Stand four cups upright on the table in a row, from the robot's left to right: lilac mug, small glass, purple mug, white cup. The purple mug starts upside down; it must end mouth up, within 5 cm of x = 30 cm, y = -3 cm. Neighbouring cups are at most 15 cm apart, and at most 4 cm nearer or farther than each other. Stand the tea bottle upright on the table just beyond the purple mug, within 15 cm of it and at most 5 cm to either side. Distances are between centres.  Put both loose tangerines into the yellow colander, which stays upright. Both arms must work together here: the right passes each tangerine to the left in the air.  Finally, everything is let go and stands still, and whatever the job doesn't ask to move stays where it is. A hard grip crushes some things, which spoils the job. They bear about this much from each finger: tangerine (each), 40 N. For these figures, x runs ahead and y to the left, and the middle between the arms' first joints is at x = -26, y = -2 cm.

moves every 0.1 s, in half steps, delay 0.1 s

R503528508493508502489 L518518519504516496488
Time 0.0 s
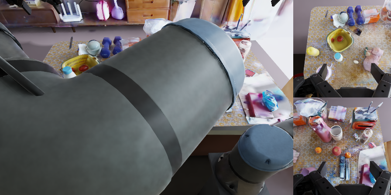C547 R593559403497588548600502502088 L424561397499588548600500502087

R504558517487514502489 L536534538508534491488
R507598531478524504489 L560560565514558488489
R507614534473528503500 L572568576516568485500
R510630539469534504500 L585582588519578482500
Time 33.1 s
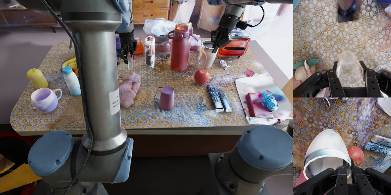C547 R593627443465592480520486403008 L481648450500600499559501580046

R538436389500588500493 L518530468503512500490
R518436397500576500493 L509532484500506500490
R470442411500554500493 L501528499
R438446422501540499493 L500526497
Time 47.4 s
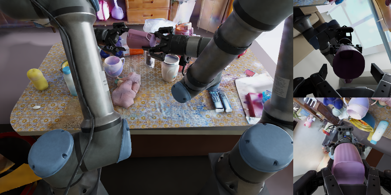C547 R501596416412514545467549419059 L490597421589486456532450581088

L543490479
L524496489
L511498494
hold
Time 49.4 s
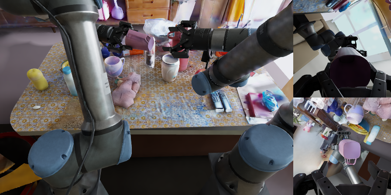C547 R526587410413525544472548417082 L493599423590506456541451577072

R618418510495500485500 L499530534527496565490
R598428514495500490500 L509538535527496568490
R584438511497500492500 L515544538529496567490
R546466506 L526562543529494567490
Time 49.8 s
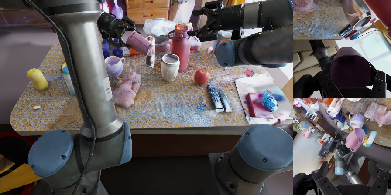C547 R546573412416533542476547415082 L494607430576554465560460569072

R521482503 L532572548529496567490
L541586548526494567490
L542588543527496568490
L541586532527494568490
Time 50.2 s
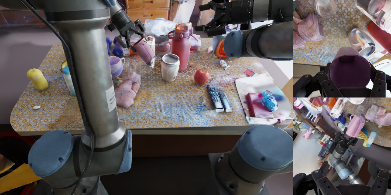C547 R547572412416534542476547415082 L501622438547586479572477566072

L537580525529496567490
L529578518526496561490
L526580516524496557490
L519576509516496545490
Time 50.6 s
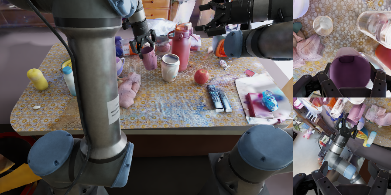C547 R547572412416534542476547415082 L506636442512599495576494565072

L516570506513498533490
L507560501506500517490
L504550501503500508490
L500536500
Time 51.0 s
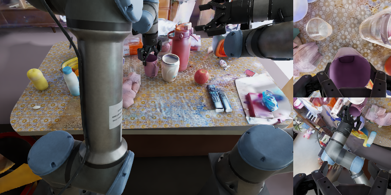C547 R547572412416534542476547415082 L507645443500600500576500565072

L500528500
L501516499
L501510499
hold
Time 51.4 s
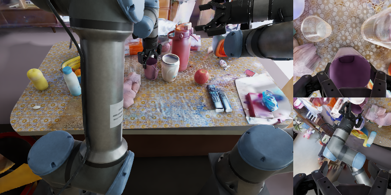C547 R547572412416534542476547415082 L508648443500600500575500566072

hold
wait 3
L500500500500500500515
L500500500500500500515
L499472499500500500515
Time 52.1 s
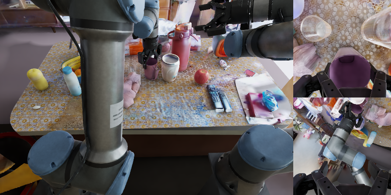C547 R547572412416534542476547415082 L508648443500600500575500566082

L499444499500500500511
L493402493
L487384491
L469372480
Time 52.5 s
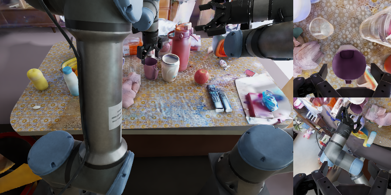C547 R547572412416534542476547415082 L507635441500600499575501566087

L459374474
L446376462
L443378459
L440382456
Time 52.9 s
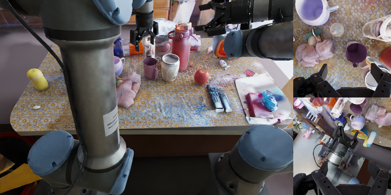C547 R547572412416534542476547415082 L497611434500600499575501566087

L441386458
L449402461
L456418468
L475454483
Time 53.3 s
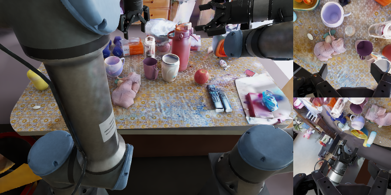C547 R547572412416534542476547415082 L489596428500600499575500566087

L487478494
L499496501
L499496501
hold
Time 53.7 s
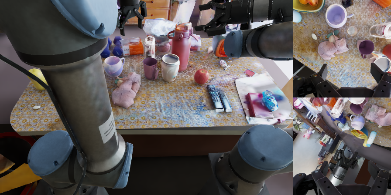C547 R547572412416534542476547415082 L488594427500600500575500566087

hold
hold
hold
hold
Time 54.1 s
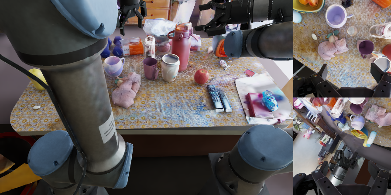C547 R547572412416534542476547415082 L488594427500600500575500566087

hold
hold
hold
hold
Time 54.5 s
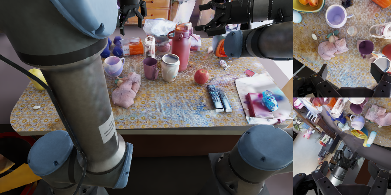C547 R547572412416534542476547415082 L488593427500600500575500566087

hold
hold
hold
hold
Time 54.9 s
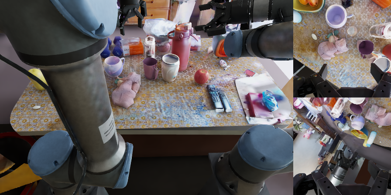C547 R547572412416534542476547415082 L488593427500600500575500566087

done
